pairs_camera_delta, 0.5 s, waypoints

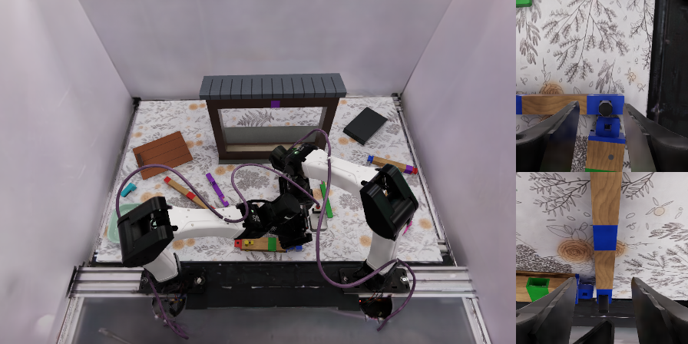R 120 123 952, 2 52 85, 100 -6 1, 47. L 130 194 894, 75 30 59, 6 86 -50, 39. Camera 949, -2 -51 -86

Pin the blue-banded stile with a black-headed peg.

R: position x=+0 y=+0 z=+0 rotation rx=+0.3 ry=-0.3 rz=+0.2 grip=+1 | L: position x=-1 y=+19 z=+24 rotation rx=-0.9 ry=-1.5 rz=+0.6 grip=+1
